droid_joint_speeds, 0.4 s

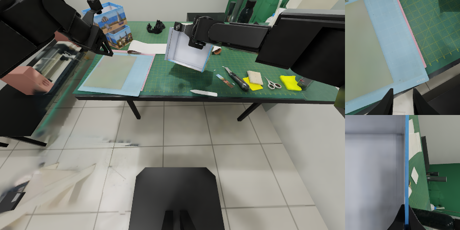R joints -80 19 92 -68 -21 -2 50, 809 -86 185, 90 -1 -43, 42 -24 88, 2. L joints 68 -54 -61 98 76 10 -73, 628 268 205, 44 -24 -87, -48 -88 0, 22. Torso joints 107. Base. Camera 216 26 438, 51 0 -86, 0 -100 0

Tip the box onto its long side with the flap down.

[0.11, 0.07, 0.25, -0.24, 0.66, -0.41, -0.13, 1.00, 0.00, 0.00, 0.00, 0.00, 0.00, 0.00, 0.00, 0.78, 0.000, 0.000, 0.000, 0.000]
